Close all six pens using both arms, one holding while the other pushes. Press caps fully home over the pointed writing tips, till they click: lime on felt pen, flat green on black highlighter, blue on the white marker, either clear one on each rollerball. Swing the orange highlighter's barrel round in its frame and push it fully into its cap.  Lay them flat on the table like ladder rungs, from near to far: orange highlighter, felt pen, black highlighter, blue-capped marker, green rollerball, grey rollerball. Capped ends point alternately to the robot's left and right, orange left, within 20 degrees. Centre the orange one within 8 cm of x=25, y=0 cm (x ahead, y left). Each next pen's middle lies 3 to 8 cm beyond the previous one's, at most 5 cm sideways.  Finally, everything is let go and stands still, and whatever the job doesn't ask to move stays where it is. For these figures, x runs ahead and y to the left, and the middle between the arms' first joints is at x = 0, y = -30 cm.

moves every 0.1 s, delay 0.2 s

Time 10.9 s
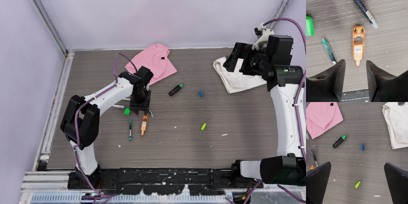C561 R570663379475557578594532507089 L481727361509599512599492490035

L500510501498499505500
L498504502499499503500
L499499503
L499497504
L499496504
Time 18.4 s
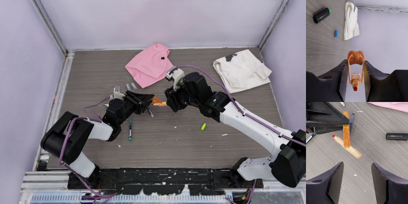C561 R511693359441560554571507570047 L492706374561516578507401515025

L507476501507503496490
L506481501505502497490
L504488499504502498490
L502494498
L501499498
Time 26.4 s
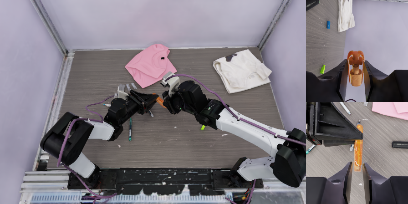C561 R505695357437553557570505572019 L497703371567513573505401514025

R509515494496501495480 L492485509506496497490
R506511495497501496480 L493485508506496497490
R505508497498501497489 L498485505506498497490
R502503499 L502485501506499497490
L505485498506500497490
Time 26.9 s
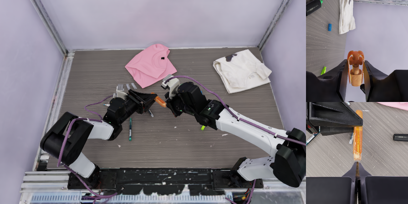C561 R507699355440559555570505571000 L496703372566514574505401514025

L508485496506501497490
R497495503502500502500 L511485492506504497490
R494490505504500504500 L513485489506506497490
R489481510507500508500 L517485482506510496490
R484472515510500511500 L522485475505515495490
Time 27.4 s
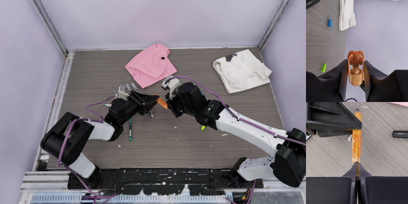C561 R508700355442560555571504571000 L498704370568514572506401514025

R481465518512500513500 L522484472505517495490
R478458521514500515500 L526483466505520494490
R479459520514500515500 L525482467506520494490
R484466516511500512500 L516481478506513494490
R494487505503500504500 L494482508507497495490
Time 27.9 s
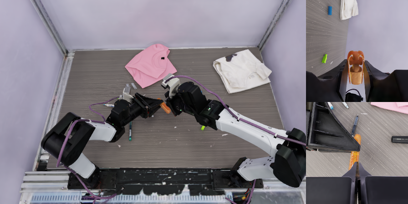C561 R506697357439555557571504571000 L504704363577516562508401515025

R502504497498500498500 L481482527508486496490
R508514492494500494500 L474481536508480496490
R512522487491499491500 L469481543509477496490
R510518489493499493500 L474481535508480496490
R506511493495499496500 L481480526508485496490
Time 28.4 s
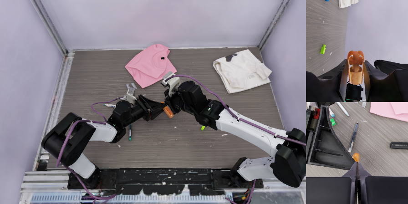C561 R505696358439553558571504571000 L505704361578516560508402515025

R502505496 L487480519508490495490
R500501498 L489480515508492495490
L490479514508493495490
L490479514508493495490
L491480513508493495490
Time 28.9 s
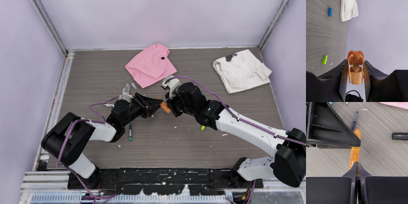C561 R507699356441559555571504571000 L502705366573516567508401515025

L493480511507495495490
L497481507507497495490
L498482505506498495490
R500502498 L500483503506499495490
R500503498 L501485501505500496490
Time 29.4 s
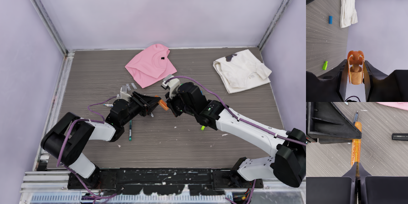C561 R507699356441558556571504571000 L500704369569515571507401513025

L504493497502502498490
R498498502 L504504496498503501490
R498497503 L504509496496503502490
R498497503 L503509496496502503490
R498497503 L503509496496502503490
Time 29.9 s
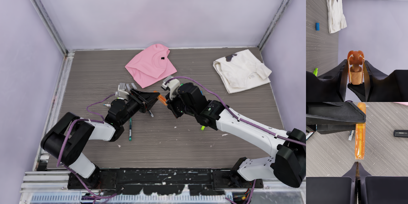C561 R508700355441561554570505571000 L499697371567504574500400505025

R497497502 L503509497497502503490
R497497502 L503506497498502502490
R498497503 L502504498
R499497503 L502502499
R499498502
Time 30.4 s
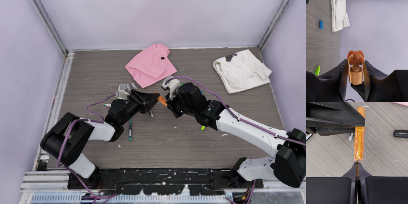C561 R508700355441560554570505571000 L499699370568508573502400509025

R498498501
R499498502
R499498502
R502497499500501500500 L499501501
R505497495 L499502501500501500490
R512496490498502499500 L494506502497500502490
R518495485495504499500 L491510502495500504490
R525498482491507498500 L482518500490497507490
R530504481486510498500 L473522499487494510490
R534516483481515496514 L462527491482491514490
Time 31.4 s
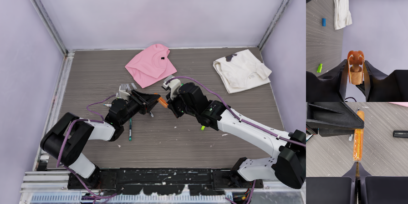C561 R508698354441560554570505571000 L499701370569512571504401512025

R537523487476519495505 L455537484477489518490
R539526488474524495506 L445548475471487522490
R540527489472527495500 L438558469466485525490
R539528490472528495509 L430565464461483528490
R539530490472529494508 L425566461459481529490
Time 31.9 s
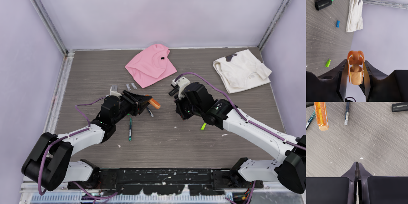C561 R517702351451570551581516556002 L488701367561529573514405527025

R540529489473530493513 L422562458456479529490
R539527488474531493508 L419553457456478529490
R539526488475531493512 L417548456455477527490
R539525488475532493507 L416546454454476526490
R539525487476533493510 L418545453453475522490
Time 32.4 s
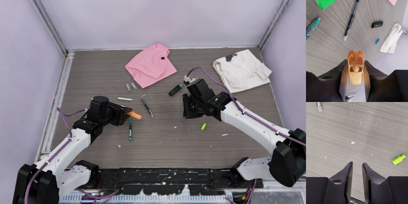C561 R528711351469585541595524522018 L464714358532570563526429565025

R538524487477533493506 L422544453452475520490
R537523486477533492505 L430542457456476515490
R537522486478533492500 L438538462461478512490
R535520487479531492500 L451535468469483508490
R534519486481530492500 L461533474475486506490
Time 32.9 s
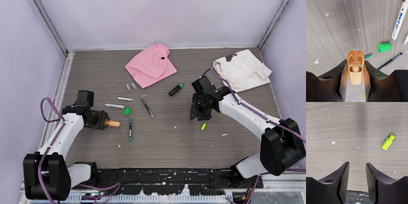C561 R538720351485595528596521481030 L437727349501596528510472596025

R529517487483525492500 L474529479483492505490
R525517488486521493500 L483526483488495504490
R520516488488515493500 L488523486492498504490
R517515487490511494500 L491524485493498503490
R514513486492508494500 L492524480491498503490
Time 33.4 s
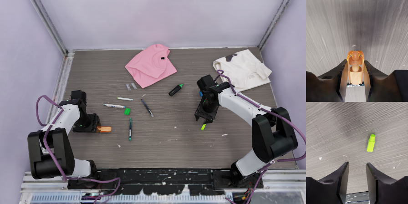C561 R546728352495599515587512452030 L427736346496600508497492600025

R513511485493505495500 L493522477490498503490
R513509484493504495500 L493518478491498503490
R513507483493504495500 L492515479491498503490
R512506484493503495500 L493514479491498503490
R512505484493503495500 L493513479491498503490
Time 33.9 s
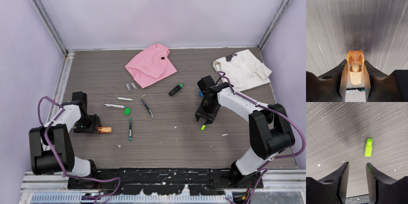C561 R547731352497599513584510447030 L427739346496600508497492600025

R512505483493503495500 L493513479491498503490
R512505483493503495500 L493512479491498503490
R512504484493503495500 L494511481492499503490
R510503486494502496500 L495506486494499502490
R507501490496501497500 L497503492497500501490
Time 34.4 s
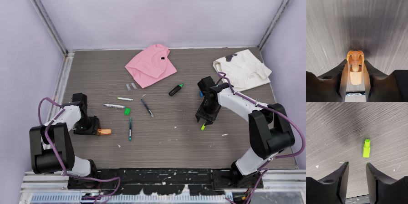C561 R548732351498599511583508445030 L426741344494600504496495600025

R503501493497500498500 L499501495
R501500497 L501500496
L502500497
R499499501 L502499498
R498499502
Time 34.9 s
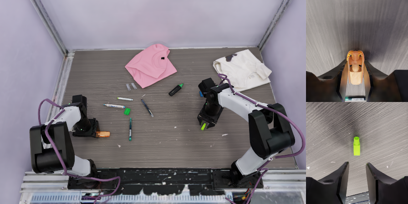C561 R550733348502600506583502444030 L424743342493600501495498600025

R498499502
R498499502
R498499502
R498499502
R499499502
R499499502
R499499502
R499499501
hold
R499499502
R499499501
R499499502 L501499501500500500528
R500499501 L501499501500500500528
L500499501500500500527
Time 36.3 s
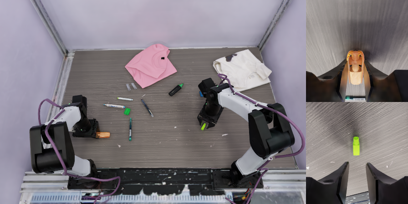C561 R550733348502600506583502444030 L424743341493600500495499600025

hold
L500494499499499500500
L501488495498500499500
L503478500
L504469508500501500500
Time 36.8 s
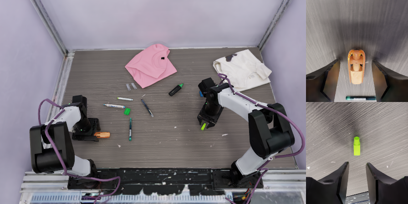C561 R550732349502600506583502444030 L424743340493600499495501600052

L510468524502504500500
L516472532502505500500
L524482543500506500496
L529492550499505500500
L534497558498504500486
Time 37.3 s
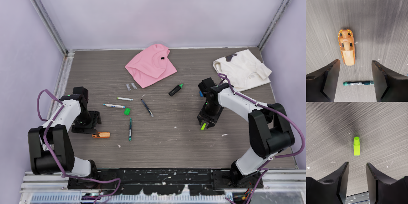C561 R550732349502600506583502444030 L428732347493600502502498600052

L537498562498503500489
L537496564499501500484
L536496563499499500491
L531498554499498500492
L528499548499497501500
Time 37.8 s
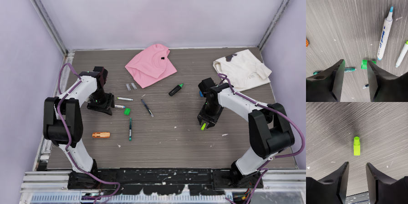C561 R550732349502600506583502444030 L442731370493600502512499599034

L522503537499497501500
L518506530499497500500
L510510520499497500500
L506513515
L503512508
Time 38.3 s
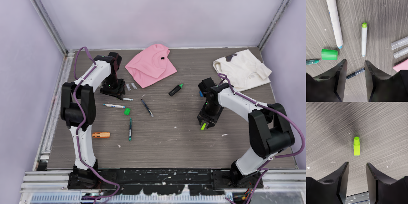C561 R550732349502600506583502444030 L453731388493600503514498599029

L502511506
L501507505
L501506505
L501506505
L502506505
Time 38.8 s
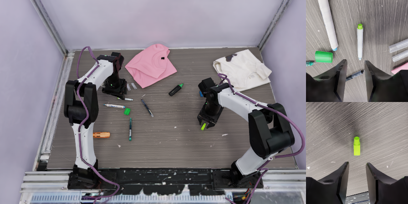C561 R550732349502600506583502444030 L454733389493600502513499599029

L502506505
L501506505
L501505505
L501504504
L501501503
L501499503
L500499502
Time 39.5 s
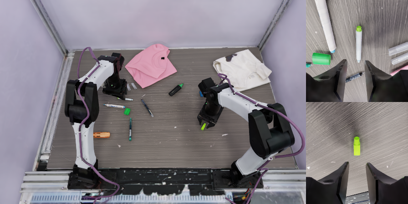C561 R550732349502600506583502444030 L454735390493600501511499599029

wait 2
R499504503501499501500 L501503503
R499508506 L501506505501501500500
R499513506 L501512506
R499518506 L500516505
R500520504 L500517503
R501520501 L499517499
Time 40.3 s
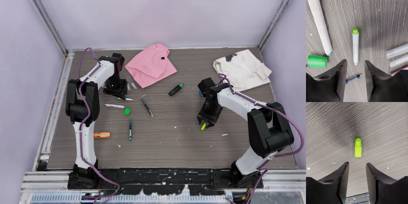C561 R550734349501600507583503445030 L455737391493600502511499599029

R502519498 L498517495
R503517498 L498517493
R502515499 L498515493
R502514498 L498513492497501501500
R503514497 L498510493497501501500
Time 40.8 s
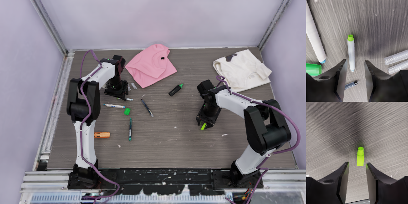C561 R549738350501600508584504445030 L455741392494600504511497599029

R503514496499500499500 L498508492497501501500
R503512496 L498506493
R503510497 L498505493
R503508497 L498505493
R503508496 L498505493
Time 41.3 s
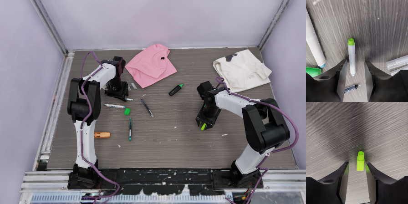C561 R549740350501600508584504445030 L455743392493600503511498599029

R503507496 L498505494
R502504498 L498504495
R502503499 L498504495
R502503499 L498504495
R502503499499501500469 L498504495498500501471
R502503499499501500469 L498504495498500501471
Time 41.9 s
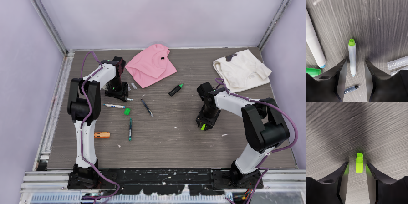C561 R550741350501600507584503446030 L455743392493600503511498599029

R501503500500501500480 L498504495499500501481
R500503501500501500490 L498504496499501501494
R500498498499501500490 L498498494498501501494
R500492495498501500490 L498493492497501501493
R493481494498499504490 L499482491498502500494
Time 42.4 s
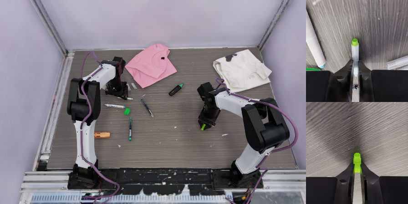C561 R550741349501600506584502446011 L455743392494600503511497599008

R487470493498497508490 L501472491499503500493
R470462491501493518490 L504466489502506498494
R455456492504488528490 L509459491507508496494
R437458486507481539490 L514458488513513493494
R424463477506474546490 L520463482517516491493
R414468467506466552490 L526469474520522490493
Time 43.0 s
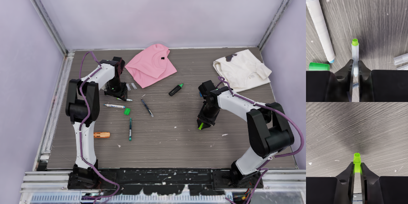C561 R544734347487599507585515450011 L455739388494600502514499599008

R409467463507460556490 L529471471522525488493
R410465463509457558490 L533470468525530487493
R412462463509455559490 L535468466527532485493
R420466465507456554490 L535468464527534485493
R429471465505458550490 L536470463527534486493
